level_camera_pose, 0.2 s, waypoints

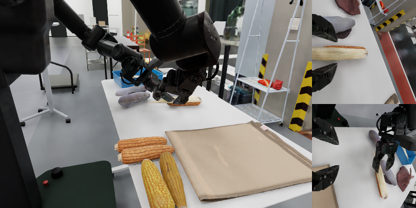R 38 283 682, -24 69 69, 96 26 7, 53. L 82 367 951, 73 61 30, 13 31 -94, 54. Camera 426, 0 40 92, 100 0 0
R509571421476569569596526507053 L520592488573561530513531406054

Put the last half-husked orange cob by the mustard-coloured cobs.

R510571421476569569596526507054 L525595489573561530513531406054
